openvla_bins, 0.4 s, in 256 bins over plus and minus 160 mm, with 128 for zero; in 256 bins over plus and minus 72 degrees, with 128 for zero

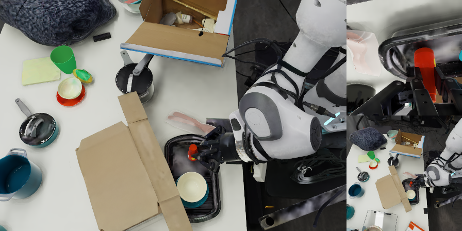R 70 105 843, -63 20 75, -25 86 -44, 22. Camera 854, -3 -46 -89

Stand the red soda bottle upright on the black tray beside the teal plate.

128 128 128 128 128 127 0
